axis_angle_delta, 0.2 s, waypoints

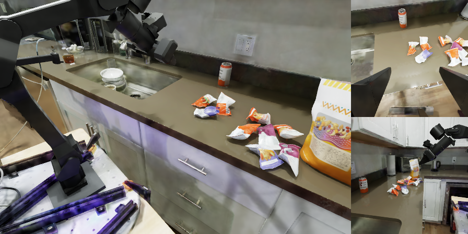R 367 -23 260, 73 -1 -68, -2 -100 -1, 85. Camera -24 -485 442, 57 60 -56, 72 -69 1

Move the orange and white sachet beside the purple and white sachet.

position: 1.7 -4.0 -2.5; rotation: 0.04 0.84 -0.53 2.7; gripper: 7.8
